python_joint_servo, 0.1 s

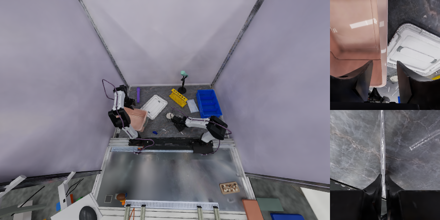R joints 58 87 43 -35 5 22, 123 -101 15, 16 12 -98, 59 -81 0, 6. L joints 15 101 94 -81 -5 -61, 311 368 170, 2 8 -100, 97 -24 0, 43. Camera -164 12 955, 49 4 -87, 1 -100 -4
right.servo_j([1.018, 1.527, 0.749, -0.612, 0.089, 0.388])
right.gripper.move(0.006)
left.servo_j([0.255, 1.766, 1.646, -1.406, -0.080, -1.068])
left.gripper.move(0.043)

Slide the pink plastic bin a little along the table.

right.servo_j([1.013, 1.514, 0.773, -0.646, 0.082, 0.377])
right.gripper.move(0.000)
left.gripper.move(0.042)
